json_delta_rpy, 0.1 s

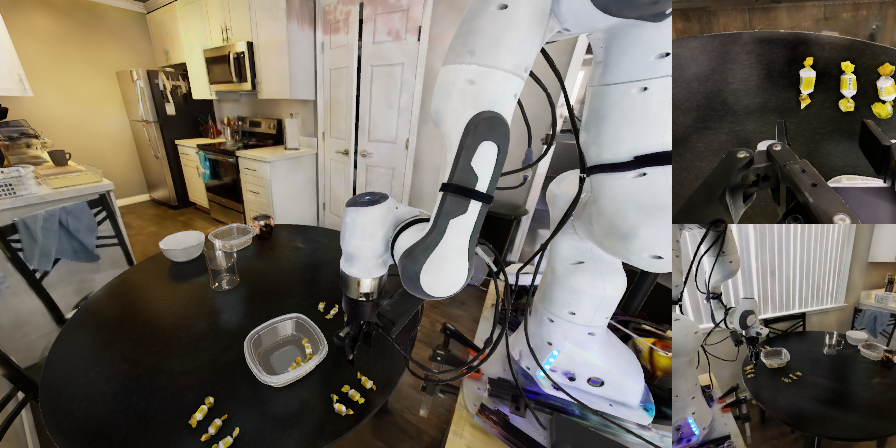R 334 215 92, 1 1 -100, 12 99 1, 55. Camera 139 592 578, 51 -76 -41, -83 -56 0

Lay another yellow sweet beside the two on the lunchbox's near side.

{"arm": {"position": {"x": 0.0, "y": 0.0, "z": 7.0}, "grip": 1.00}}
